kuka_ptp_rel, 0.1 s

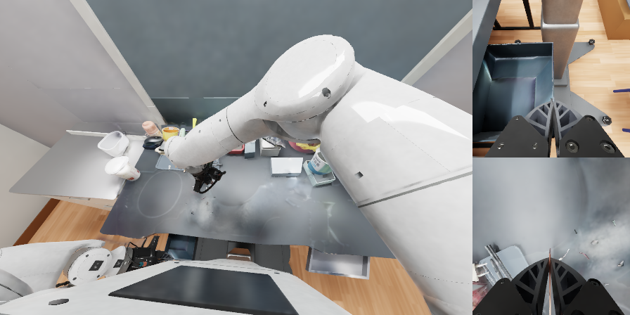R joints -1 -107 -39 -73 -58 -54 19, 310 152 77, 4 -3 -100, -97 26 -5, 1. L joints 120 -5 -34 -105 1 -12 -4, 5 283 -38, -1 -50 -87, -100 0 0, 2. Camera 91 -18 630, 53 8 -84, 7 -100 -5

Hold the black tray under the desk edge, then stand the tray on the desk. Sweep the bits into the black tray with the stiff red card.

R: PTP_REL {A1 -1.01, A2 -3.76, A3 -2.06, A4 6.17, A5 -8.81, A6 0.08, A7 -10.71}
R: GRIP(0.0)
L: GRIP(0.0)
